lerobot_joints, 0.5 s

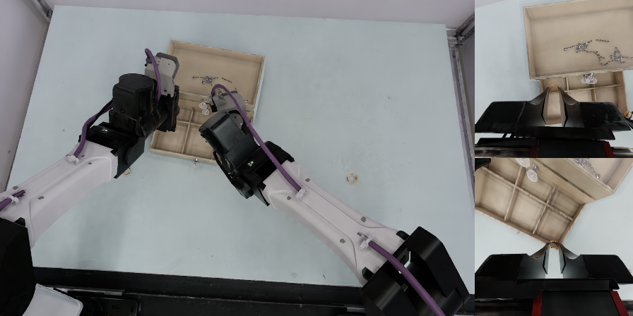R joints 46 117 87 -27 14 21, 357 20 63, 53 19 -83, 36 -93 1, 21. L joints -16 106 62 5 -2 -2, 458 174 75, 75 -19 -63, -24 -97 0, 21. Camera 147 1 753, 28 2 -96, 6 -100 0
{"right_j1.pos": 45.8, "right_j2.pos": 117.5, "right_j3.pos": 86.6, "right_j4.pos": -27.4, "right_j5.pos": 14.3, "right_j6.pos": 20.8, "right_grip.pos": 24, "left_j1.pos": -16.4, "left_j2.pos": 106.3, "left_j3.pos": 61.9, "left_j4.pos": 4.7, "left_j5.pos": -2.2, "left_j6.pos": -1.5, "left_grip.pos": 25}

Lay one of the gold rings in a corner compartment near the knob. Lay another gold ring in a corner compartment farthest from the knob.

{"right_j1.pos": 45.0, "right_j2.pos": 119.9, "right_j3.pos": 92.1, "right_j4.pos": -26.5, "right_j5.pos": 15.3, "right_j6.pos": 19.4, "right_grip.pos": 16, "left_j1.pos": -16.5, "left_j2.pos": 105.6, "left_j3.pos": 61.7, "left_j4.pos": 4.2, "left_j5.pos": -2.2, "left_j6.pos": -1.6, "left_grip.pos": 12}
